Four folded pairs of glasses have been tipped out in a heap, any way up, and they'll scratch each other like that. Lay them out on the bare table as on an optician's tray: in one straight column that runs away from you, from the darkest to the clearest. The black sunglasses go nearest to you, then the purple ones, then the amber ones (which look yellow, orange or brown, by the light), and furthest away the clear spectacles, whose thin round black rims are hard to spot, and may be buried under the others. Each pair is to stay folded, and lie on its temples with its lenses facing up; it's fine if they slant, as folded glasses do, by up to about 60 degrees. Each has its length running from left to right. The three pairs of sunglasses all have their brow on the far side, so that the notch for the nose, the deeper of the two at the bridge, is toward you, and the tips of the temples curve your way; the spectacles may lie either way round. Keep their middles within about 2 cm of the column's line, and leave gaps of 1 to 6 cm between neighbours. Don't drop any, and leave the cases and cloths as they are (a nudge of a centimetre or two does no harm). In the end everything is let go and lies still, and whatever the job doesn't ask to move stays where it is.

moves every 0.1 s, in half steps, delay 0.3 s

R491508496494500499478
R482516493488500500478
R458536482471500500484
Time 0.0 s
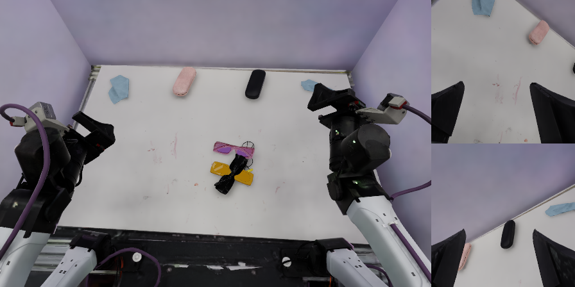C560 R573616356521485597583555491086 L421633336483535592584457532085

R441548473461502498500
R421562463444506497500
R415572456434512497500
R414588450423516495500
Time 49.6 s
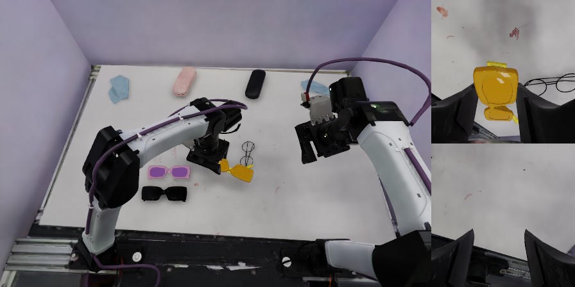C560 R569655330489594531594500533064 L501680333498600499537502593047

L461508528500584500490
L454510534500602500490
L450516535498616500490
L445530530495624505490
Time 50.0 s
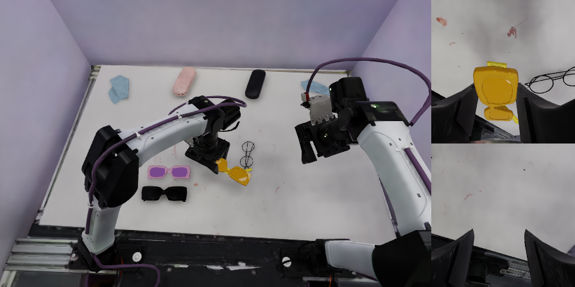C560 R569655330489594531594500533064 L499678334499600500556500583047

L442540528493628507490
L442546524491628508490
L442544524491630508490
L444540528491628506490
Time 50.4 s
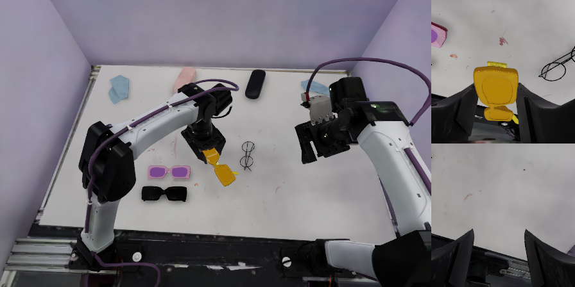C560 R569655330489594531594500533064 L494675340502600504591496542047

L445538530493630504490
L445540532491628504490
L445540530491628504490
L448540533491628504490
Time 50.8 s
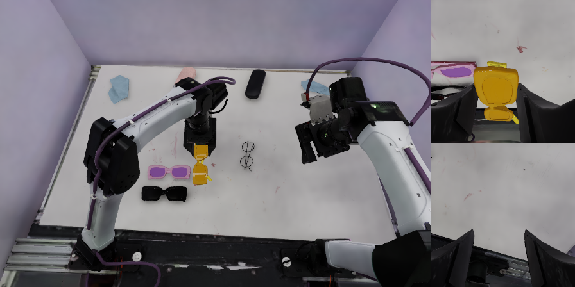C560 R569655330489594531594500533064 L486677344502600503599499484047

L450542533490628502490
L450542535490628502490
L452546532490626502490
L451550528488622502490
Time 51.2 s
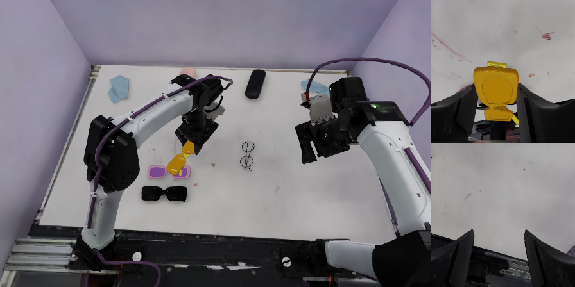C560 R569655330489594531594500533064 L478677349501600503573501432047

L459562521488606502490
L470566523491590498490
L484572520495562495490
L493576516496542493490
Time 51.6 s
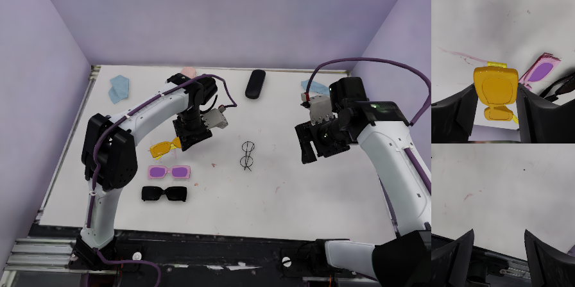C560 R569655330489594531594500533064 L471680353499600499526499403047

L500570512498522492490
L506564509498512492490
L506554507498504492490
L505550503497502495490
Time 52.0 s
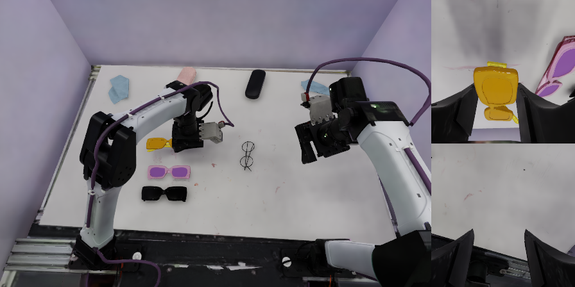C560 R569655330489594531594500533064 L468687354497600497500497400047

L502546500495500495490
L501542496493500497490
L499542494493498497490
L498540492491498498490
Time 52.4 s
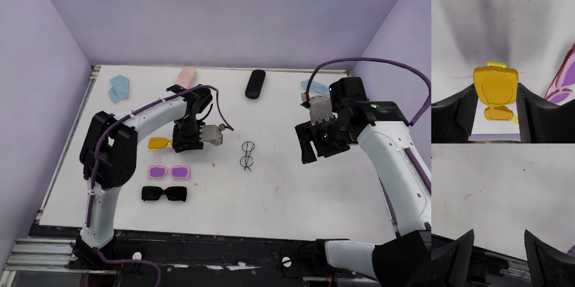C560 R569655330489594531594500533064 L468689356499600500497500400047

L498540492491498498490
L498540492491498498490
L498538492491498498490
L498534492491498498490
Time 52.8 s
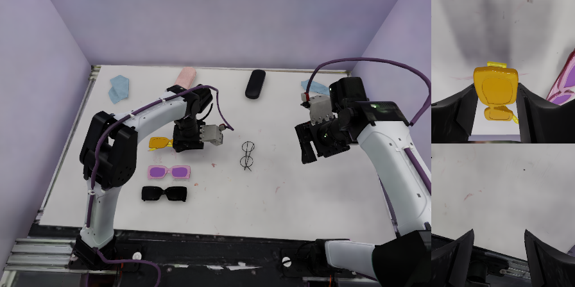C560 R569655330489594531594500533064 L469689356499600500497500400047

L499524494
L502510498
hold
L502496502
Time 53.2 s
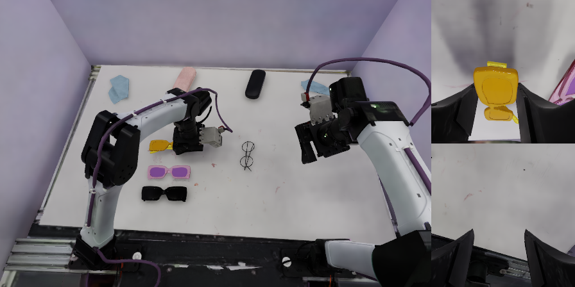C560 R569655330489594531594500533064 L468694355500600496498496400047

L500496502
L500496502
L500496502
L500496502
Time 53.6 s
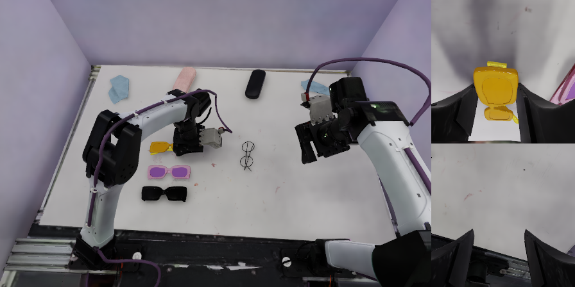C560 R569655330489594531594500533064 L468694355501600496498496400047

L500496502
L500496500
L500496502
L500496500
L500496502502500502517
L500496500502500502517
L500496502502500502516
L500496500
L500496502
L500496502
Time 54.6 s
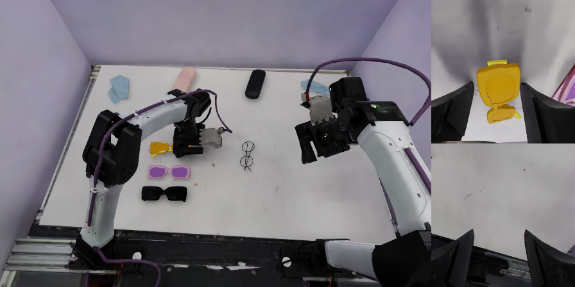C560 R569655330489594531594500533064 L468694355501600496498496400062

L500496502
L500490500
L500484500
L500468500
L500452500
L502432500
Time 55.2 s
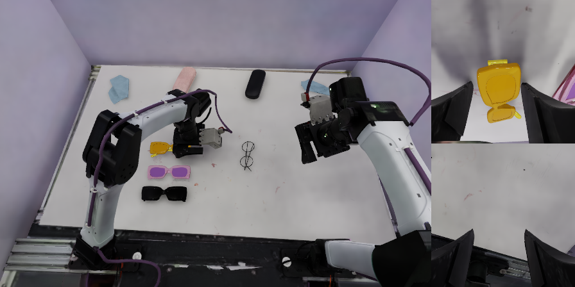C560 R569655330489594531594500533064 L468694355500600496498496400062

L502418498
L514416491499488496500
L526420487501476494500
L555436479502450487500
